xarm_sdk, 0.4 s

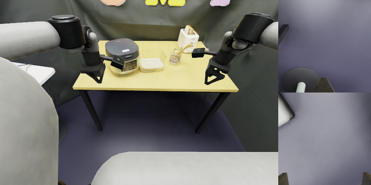R 479 -237 280, 7 10 -99, 87 -49 2, 57. L 444 223 295, 0 0 -100, -100 3 0, 0. Base. Camera 64 60 623, 69 0 -72, 0 -100 0
right.set_servo_cartesian([479.3, -237.3, 280.2, 179.1, -6.9, 60.4])
right.set_gripper_position(536)
left.set_servo_cartesian([443.9, 223.0, 295.1, -179.9, 0.1, -91.6])
left.set_gripper_position(0)
base.move(0.0, 0.0, 0.0)

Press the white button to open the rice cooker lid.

right.set_servo_cartesian([479.3, -237.3, 280.2, 179.0, -6.9, 60.5])
right.set_gripper_position(546)
left.set_servo_cartesian([443.9, 222.8, 295.0, -179.9, 0.1, -91.7])
base.move(19.9, -2.6, 0.0)
